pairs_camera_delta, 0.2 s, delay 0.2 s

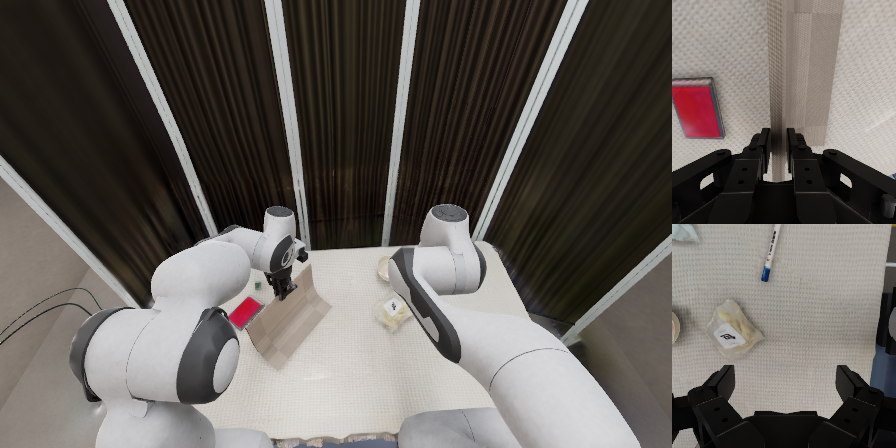R 238 207 860, 3 70 71, 4 71 -70, 85. L -183 229 1023, -10 80 59, 80 42 -43, 14. Camera 1086, -4 -70 -71

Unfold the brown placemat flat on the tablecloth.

L: position x=-70 y=+43 z=-118 rotation rx=-0.5 ry=-15.6 rz=-17.6 grip=-14
